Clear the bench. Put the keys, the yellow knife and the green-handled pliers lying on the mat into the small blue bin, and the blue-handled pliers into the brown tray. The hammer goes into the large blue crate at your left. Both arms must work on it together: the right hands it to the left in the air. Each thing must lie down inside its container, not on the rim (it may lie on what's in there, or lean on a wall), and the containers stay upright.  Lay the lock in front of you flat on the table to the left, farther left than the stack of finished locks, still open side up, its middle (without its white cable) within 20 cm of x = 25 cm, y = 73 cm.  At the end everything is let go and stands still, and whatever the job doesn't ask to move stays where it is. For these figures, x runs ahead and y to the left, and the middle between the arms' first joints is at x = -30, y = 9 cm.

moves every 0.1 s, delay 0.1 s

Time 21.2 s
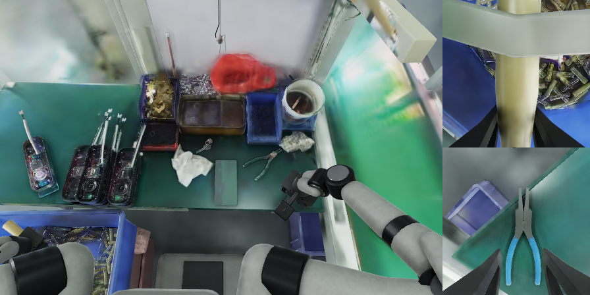C563 R558702311500600501425499566038e579600243 L364714270501600502451502413030e382589233

L490567489498495501490
L491564489498496501490
L494559492
L494555498
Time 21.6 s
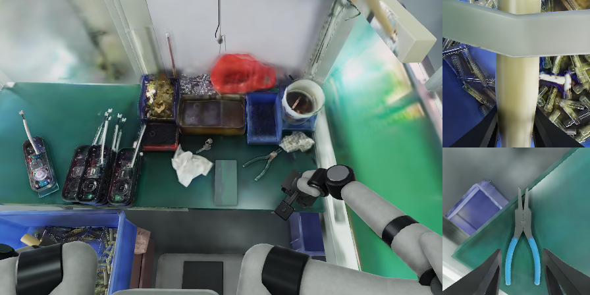C563 R558702311500600501424499566038e579600243 L363740266502600500457501410030e373609239

L495542499
Re503505497 L495533498
Re503505496 L493525497
R498499502 L491522499
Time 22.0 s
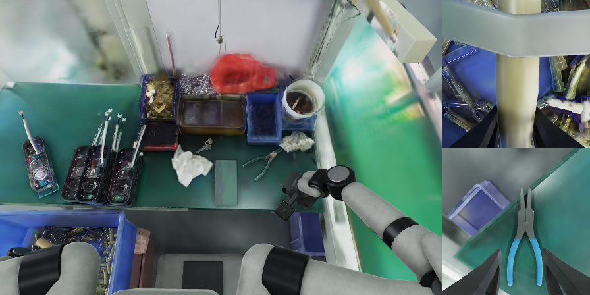C563 R558703311500600500425500566038e579601242 L364757266503600500457501410030e370625241

R499498502 L491512499
L491504498
L490499497499500503519
L489498498499500503519
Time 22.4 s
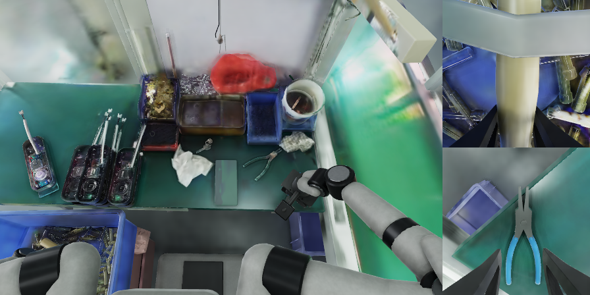C563 R558702311500600501425499566038e580601242 L364762266503600500457502410030e370630241

L489498497499500503517
L490498497
L492499498
L495500499
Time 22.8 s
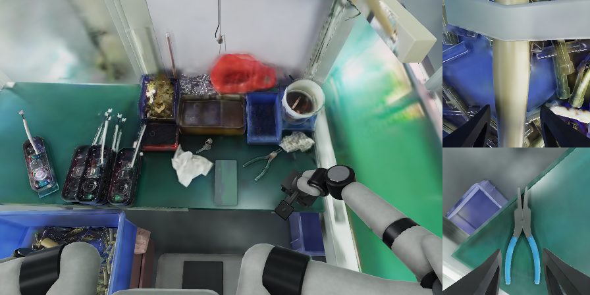C563 R558702311500600501425499566038e580602242 L362761266501600500457501410046e370629241

L497500499
hold
hold
hold
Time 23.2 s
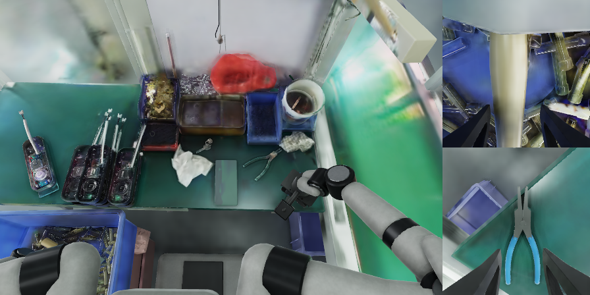C563 R558702311500600501425499566038e580603242 L361761266500600500457500410046e370628241

hold
R499515500 L500484500
R497530500 L500468500
R496535498 L500446501
R497530498 L501434500
R500516502 L500426500
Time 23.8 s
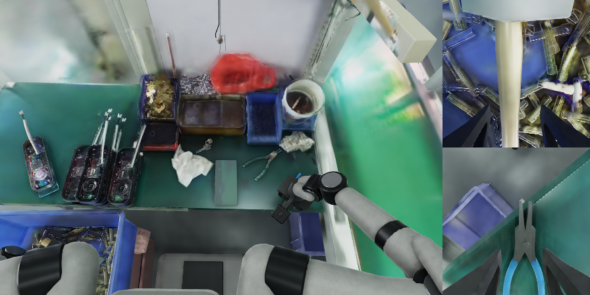C563 R557712310500600500424500565038e582610243 L361747266499600500457500410046e372615240

R500509502 L499425501
R500505502 L500433500
R501505502 L501441499
R501504502 L502461497
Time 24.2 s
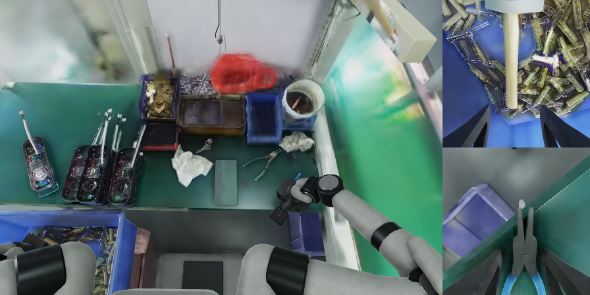C563 R557716310499600500424500565038e583614244 L359719267498600500456500410046e379593235

R501503502 L505477498
R501502502500501500461 L505492497
R501502501501501500461 L508499498
R499502501501501501476 L507501498
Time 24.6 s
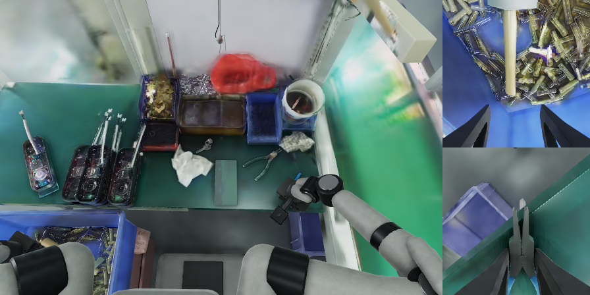C563 R557716311500600500424500565024e583615244 L359710267497600500457499410046e384586232

R500501502501501500477 L507501499
R500501501500501500477 L507501499
R500502500500501500477 L505501499
R499492500 L503501499
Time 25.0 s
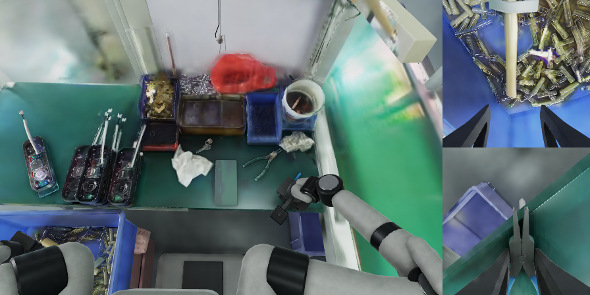C563 R557716311500600500424500565024e583614244 L360710267498600500457500410046e384586232

R499481500 L502500500
R501469502
R500463503
R498469502e495481491
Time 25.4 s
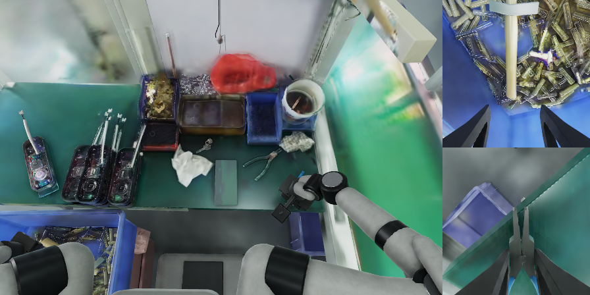C563 R558710311501600500426501567024e582609243 L360710266499600500457500410046e384586232

R498478501e497489492
R497488503
R499493504
R499497501
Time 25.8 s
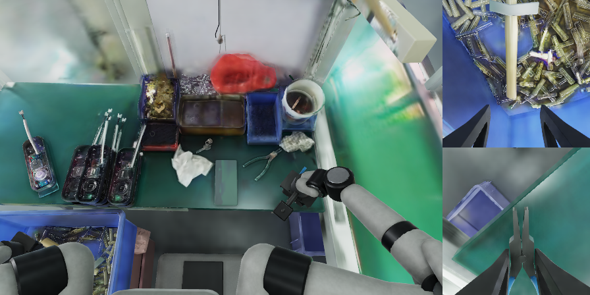C563 R558703311500600500425500566024e581604241 L360710266499600500457500410046e384586232

R499498500
R499498500
R499498500
R499498501
R499498501
hold
